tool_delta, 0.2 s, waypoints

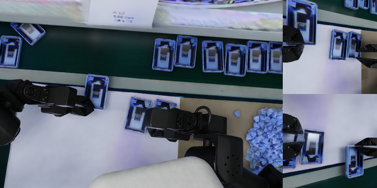R 30 883 58, -50 87 6, 12 0 99, 17. L -160 892 111, 58 81 -7, -12 0 -99, 2. Camera 953, 0 98 17, 100 0 0

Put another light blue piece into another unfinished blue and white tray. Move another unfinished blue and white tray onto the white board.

R509509509500500501495 L505512512498501501498
